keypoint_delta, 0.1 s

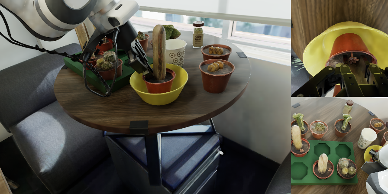R -23 296 522, 43 90 1, -1 0 100, 25. Camera 379, -7 59 80, 99 11 0

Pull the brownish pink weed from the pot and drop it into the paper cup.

R498501499498500494498500503
